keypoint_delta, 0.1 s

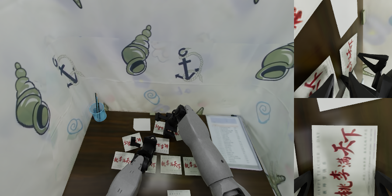R 115 791 450, -32 94 12, 23 -5 97, 90. L 34 772 372, 31 50 81, 18 -87 47, 21. Base. Camera 808, 0 75 66, 100 0 0

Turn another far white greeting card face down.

R499505503501501500501501500 L500500500501496502499504498 B500500500
